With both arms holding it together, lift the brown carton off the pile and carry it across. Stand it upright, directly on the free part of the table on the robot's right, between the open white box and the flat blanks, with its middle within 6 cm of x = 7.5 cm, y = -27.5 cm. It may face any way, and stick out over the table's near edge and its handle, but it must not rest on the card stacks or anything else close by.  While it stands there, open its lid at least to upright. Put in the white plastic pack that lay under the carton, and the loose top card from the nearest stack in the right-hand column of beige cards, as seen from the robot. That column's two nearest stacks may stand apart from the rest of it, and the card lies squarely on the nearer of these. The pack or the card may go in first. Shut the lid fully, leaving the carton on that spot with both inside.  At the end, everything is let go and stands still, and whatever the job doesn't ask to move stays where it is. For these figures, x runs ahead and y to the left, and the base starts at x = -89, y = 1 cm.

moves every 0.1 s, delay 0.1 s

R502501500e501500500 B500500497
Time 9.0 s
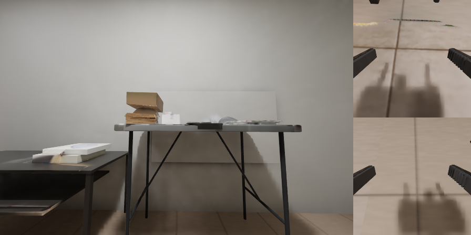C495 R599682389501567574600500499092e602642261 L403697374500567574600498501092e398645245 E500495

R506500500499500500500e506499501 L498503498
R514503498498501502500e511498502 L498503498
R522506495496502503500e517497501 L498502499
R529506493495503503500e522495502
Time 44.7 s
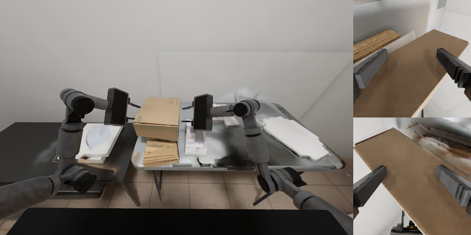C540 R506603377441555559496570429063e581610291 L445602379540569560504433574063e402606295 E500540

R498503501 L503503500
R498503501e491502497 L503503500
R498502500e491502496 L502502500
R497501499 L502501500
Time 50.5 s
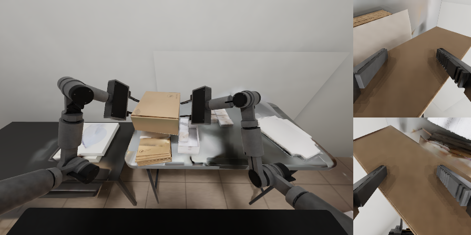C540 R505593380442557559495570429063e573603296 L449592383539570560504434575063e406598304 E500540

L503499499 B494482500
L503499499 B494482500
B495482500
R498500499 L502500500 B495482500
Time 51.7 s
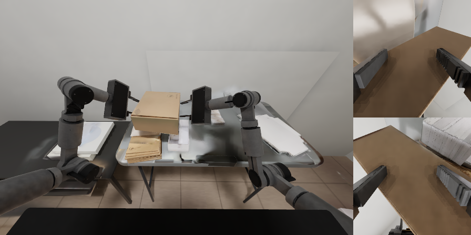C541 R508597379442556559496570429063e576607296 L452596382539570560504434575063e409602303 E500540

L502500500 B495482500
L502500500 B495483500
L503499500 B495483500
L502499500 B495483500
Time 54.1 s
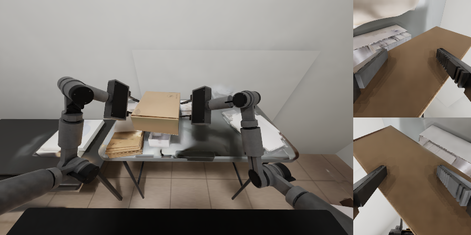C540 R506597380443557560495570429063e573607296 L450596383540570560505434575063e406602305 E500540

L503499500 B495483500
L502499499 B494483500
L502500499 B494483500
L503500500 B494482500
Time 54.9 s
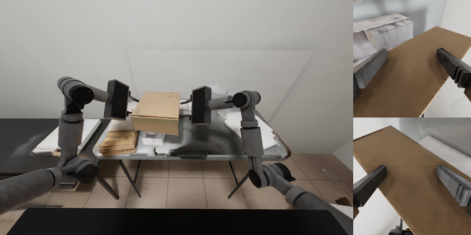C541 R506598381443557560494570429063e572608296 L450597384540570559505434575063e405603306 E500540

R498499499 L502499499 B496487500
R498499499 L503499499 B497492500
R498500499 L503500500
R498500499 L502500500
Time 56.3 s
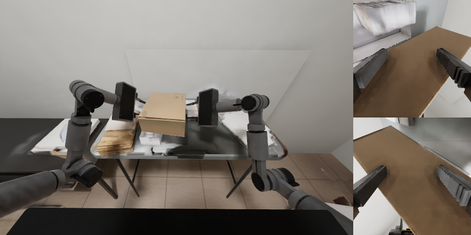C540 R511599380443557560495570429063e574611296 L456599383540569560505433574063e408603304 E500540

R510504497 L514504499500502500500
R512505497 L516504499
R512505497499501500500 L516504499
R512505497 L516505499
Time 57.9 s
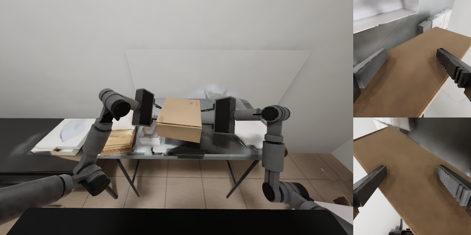C540 R531606377446557562492570429063e585618290 L476606383542570558508434574063e418606301 E500540

R511505497500501501500 L515505498500502500500
R512505497 L516504498
R512505497 L516504499
R509504498 L513503499500501499500
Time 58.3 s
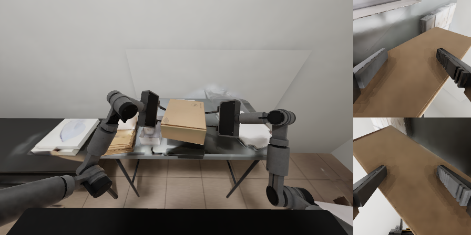C540 R537609376446557562491569429063e588621287 L481608382543570557509434575063e420606301 E500540

R508504498499501500500 L512503499
R510505497 L514505499499501499500
R511505497 L516505499
R512505498 L516505498500502500500
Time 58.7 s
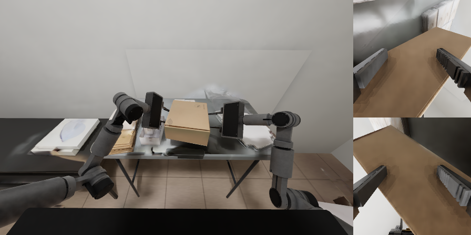C540 R541611375447557563490569428063e590622286 L486610382543570556510434575063e423606300 E500540

R512505498 L516504498
R511506497500501501500 L516504499
R508504497 L512504499
R508504498 L512504499
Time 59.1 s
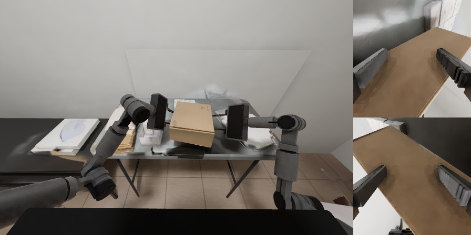C540 R547613375448557563489569428063e593623283 L491612382544571556511434575063e425606300 E500540

R510506498 L514505499500501499500
R511507497500501500500 L516505498
R511506497 L515506499499502499500
R511506498 L515506499
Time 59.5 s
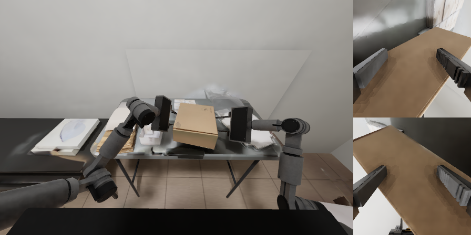C540 R552616373449558564488568428063e596625280 L497616382545571554512435575063e428606299 E500540

R511506498499500500500 L515505499
R508505498 L512504498
R507506498 L511506498
R508509498 L512509499
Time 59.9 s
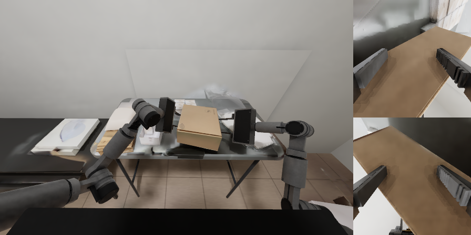C540 R556618373449558564488568428063e598626278 L501617382545571554512435575063e429606298 E500540

R508510498 L512509498
R508510498 L512509498
R508510498 L512509498
R508510499 L512510498
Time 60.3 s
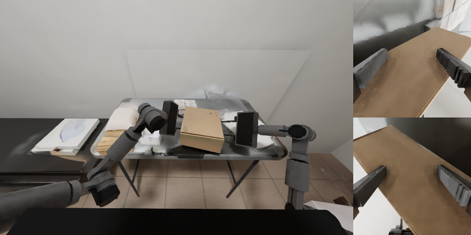C540 R561623373449558564488568428063e601628275 L506622381545571554512435575063e431607296 E500540

R506507499 L510507499
R502509499 L506508499
R500512499 L504511499
R500514499 L504513499
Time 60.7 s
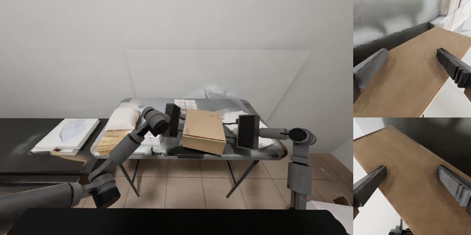C540 R563626372449558564488568428063e602629272 L508626381545571554512435575063e432608295 E500540

R500514499 L504514499
R499514499 L504513499
R499514499 L504513499
R499510499 L503510499
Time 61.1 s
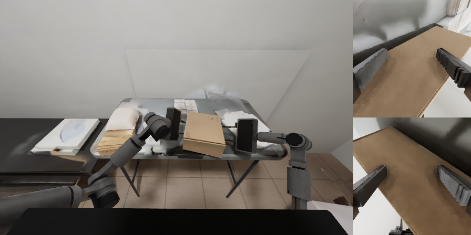C540 R564633372449558564487568428063e602631268 L509632381545571554512435575063e431610293 E500540

R499507499 L502507499
R498506499 L502506500
R498506499 L502506500
R498506499 L502506499
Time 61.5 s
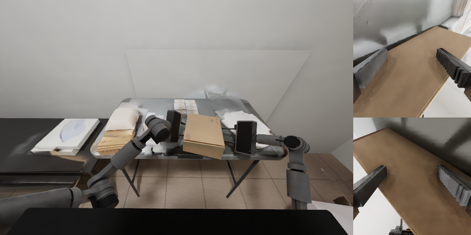C540 R564636372449558564487568428063e602632266 L509635381545571554512435575063e431612292 E500540

R503503499500500501492 L499502500
R506499498500500501492 L497499500
R507498498500500500495 L496499500
R505499499 L497499500
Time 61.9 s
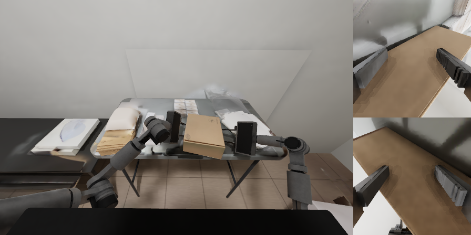C540 R564636372448557563488569428057e602632266 L509635381547570554512435575063e430612292 E500540

R503497500497504494489 L499499500
R502496501495508489490 L500498500
R502493502495509487486 L501498500
R502495501495508487489 L500498500
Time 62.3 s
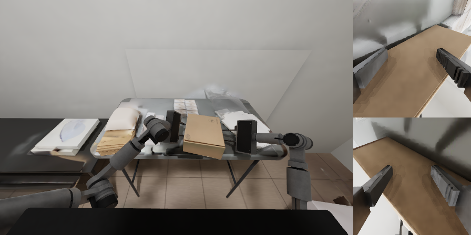C540 R566635371460566564489565425046e602630269 L509635380547570554512435575063e430612292 E500540

R500496501498505492494
R500496501498505493488 L500499500
R502497500496506491489 L500499500
R501496501497505492494 L500499500
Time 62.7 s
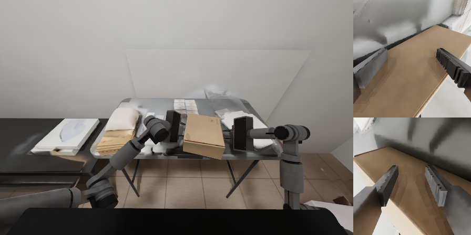C540 R567634371475574563491563423032e599627276 L509634380547570553512435575063e430612292 E500540

R501496501497505493488 L501499500499500500495
R501496500497505492489 L500498500499500500495
R501496500497505492494
R500497501498504495500 L500499500
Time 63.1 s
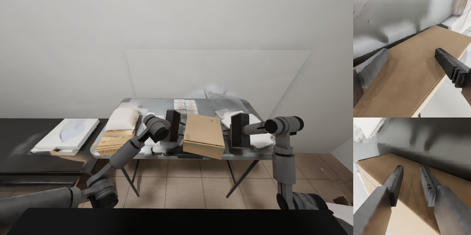C540 R567632372491579560492560420021e595623284 L508634380547571553512436576059e430611293 E500540

R500497501498504495490
R501497500497505493490 L501499500
R501496500497506492494 L500499500
R500497500497504494500 L500499500
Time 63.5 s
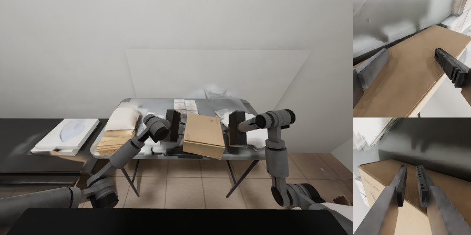C540 R568631372503582557492557418011e591619289 L508633380547571553512436575059e430611293 E500540

R500497500497504494489 L500499500
R501497500497505493490
R501496501497505492500 L500499500
R501497501498504494500
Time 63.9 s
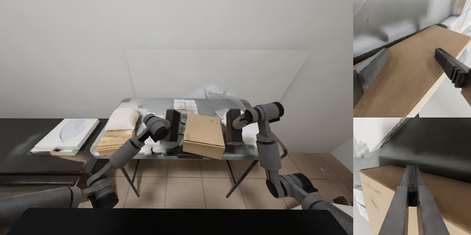C540 R568630372513584553492554416000e588616293 L508633380546571553512436576059e431611293 E500540

hold
hold
hold
hold
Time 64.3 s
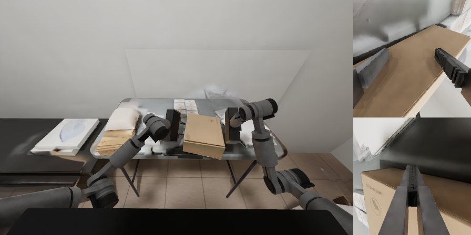C540 R568629372517584552492554416000e586613295 L508633380546571553512436575059e431611293 E500540

R494500502 L502500501
R489500504 L503500503
R491499504 L502500502
R494499502
R494500501
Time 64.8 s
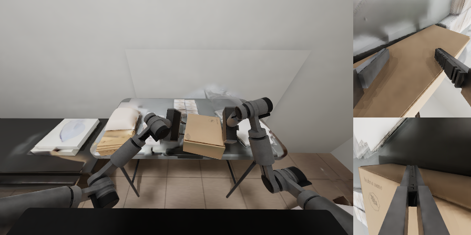C540 R565629373518584551491553416000e584612296 L509633381546571553513436576059e431610293 E500540

R495497501
R498493501e491498501
R498490501e490497502
R498489501
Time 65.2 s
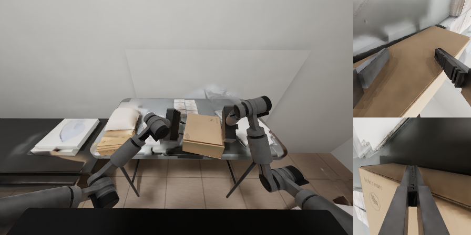C540 R565628373518584551491553416000e582611297 L508633381546571553512436576059e431610293 E500540

R498487502
R498486502
R498489501
R497492501501500506500
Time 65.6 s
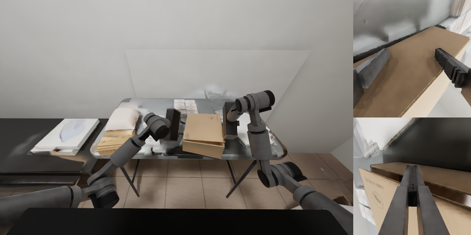C540 R564622374518584551491553416000e580609299 L508633381546571553511436576059e431610293 E500540

R496493502502500512500e495505495
R495495502502500513500e495507493
R495497501502500513500
R496497500502500512500
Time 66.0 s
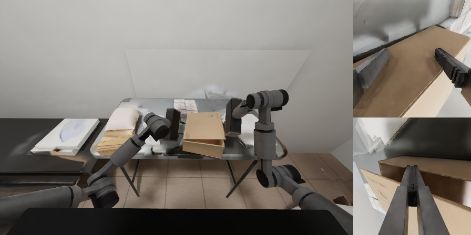C540 R563618375506584554483554418000e579609298 L508633382546571553511436576059e431610294 E500540

R496498500502501512500
R495497501502500513500
R495497501502500513500
R495497501503500514500
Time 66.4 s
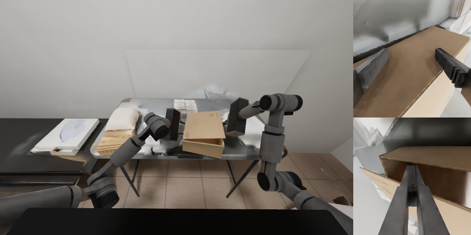C540 R562617375489581557471552420000e580612295 L508633382546571553511436576059e431610294 E500540

R495497501503500514500
R495497501502500514500
R494497501502500514500
R494497501502500514500
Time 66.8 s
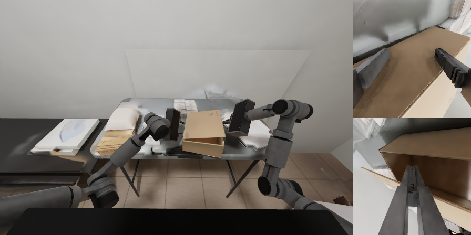C540 R560615376475576560461549422000e580615292 L508633382545571553511436576059e431610294 E500540

R494497500502500514500 L502500499
R494496500502501514500
R494495501502501514500
R494495501502500514500
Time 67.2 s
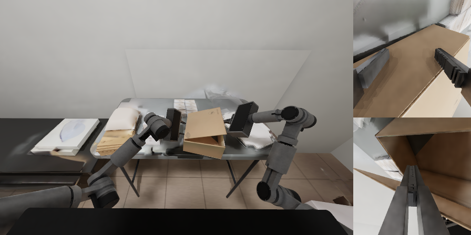C540 R557614376460567562452542423000e578618289 L509633381546571553512436575059e431610294 E500540

R495495501502500513500
R497497501501500508500
R497498501501500504500
R496497501501500503500
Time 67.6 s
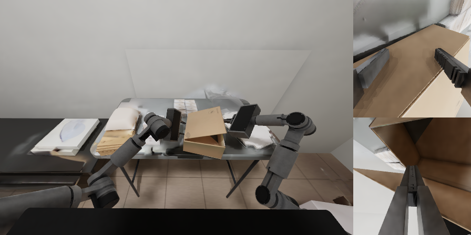C540 R556612377451559564445536424000e577619286 L509633381546571553512436576059e431610294 E500540

R496497500501500504500
R497497500500500504500
R497497501500500503500
R497497501501500503500
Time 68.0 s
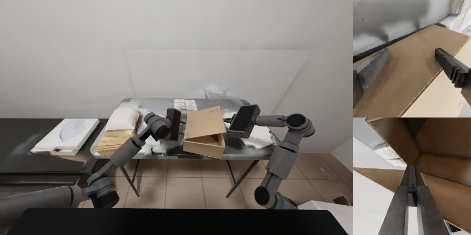C540 R554611377448556564444534425000e576620285 L509633381546571553512436576059e431610294 E500540

R498499500
R498498501500500502500
R497498501
R497498501500500503500
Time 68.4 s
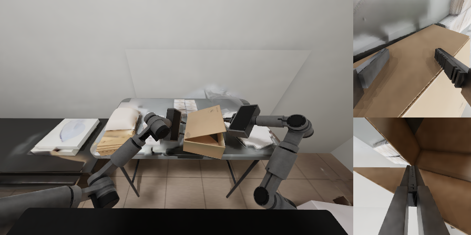C540 R553610377446554565443532425000e575620285 L509633381546571553512436576059e431610294 E500540

R497497500501500503500
R497497500501500503500
R497498501500500503500
R497498501500500503500
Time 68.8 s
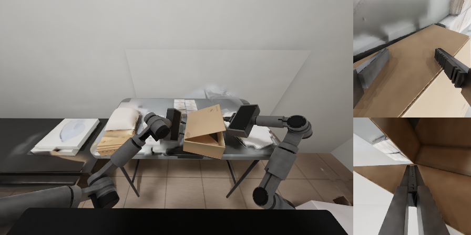C540 R552608377444551565441531425000e574620285 L509633381546571553512436576059e431610294 E500540

R498498501
hold
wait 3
R496496501
R492491502
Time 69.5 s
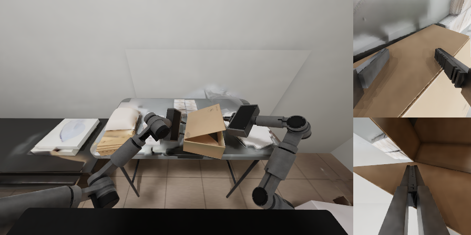C540 R551608377443550565440530425000e573619285 L509633381546571553512436576059e431610294 E500540

R490491502499499500500
R490490502
R491490502
R490490502499499500500
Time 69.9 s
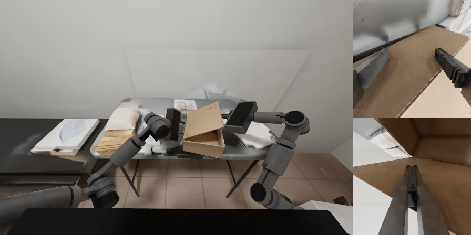C540 R548603378442550565441528425000e572617287 L509633381546571553512436576059e431610294 E500540

R490490502
R492492502500498500500
R490493502
R488493502500498500500
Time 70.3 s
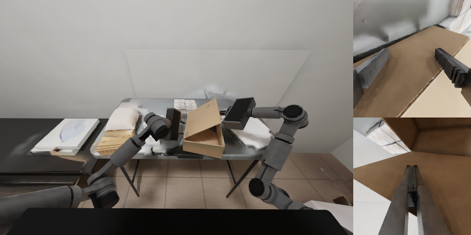C540 R544599379441550563441526424000e570613291 L508633382546571553512436576059e431610294 E500540

R487493502500497500500
R487494503
R487494503499499501500
R488494502498498501500
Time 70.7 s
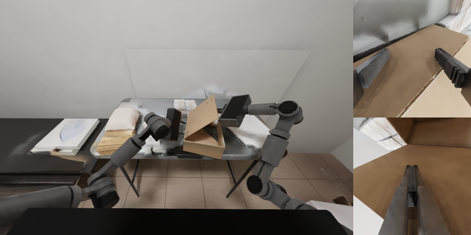C540 R538597380439551561443526422000e568611292 L509632381546571553513435575059e431610294 E500540

R488492502
R488493502500499501500
R487495502499498501500
R486497502
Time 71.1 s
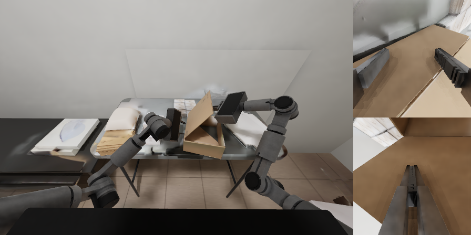C540 R533594381437551558445524420000e566608294 L509632381546571553512436575059e431610294 E500540

R486497502500499501500
R486497502499499501500
R491498502
R491498502500499500500
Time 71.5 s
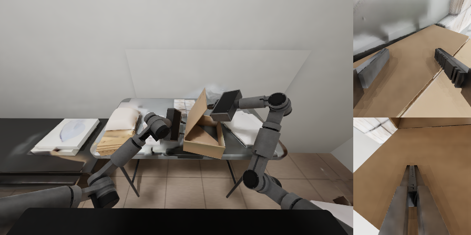C540 R528593382435551557446522419000e564607295 L509632381546571553512436575059e431610294 E500540

R488498502500498501500e501498502
R487497502e501497503
R487497502499499501500
R491498501
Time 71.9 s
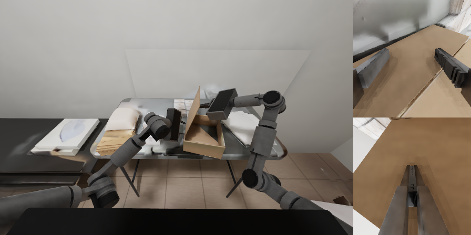C540 R523592383434550555447521418000e563605295 L509632381546571553512436575059e431610294 E500540

R493499501 L498494501500500500511
R492500501499499500500 L497488501500500500511
R491500501499498501500 L496486501501500500506
R491500502 L496487501
